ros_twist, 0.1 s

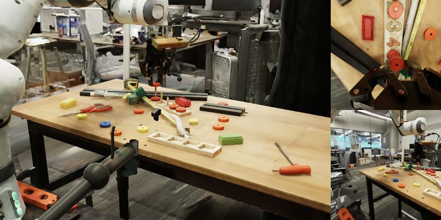R 727 50 83, -1 0 -100, -93 36 0, 35. Camera -446 -809 437, 78 54 -30, 57 -82 0

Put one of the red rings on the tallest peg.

twist: {linear: {x: 0.000, y: -0.001, z: -0.019}, angular: {x: 0.00, y: 0.00, z: 0.00}}
gripper: {position: 0.012}
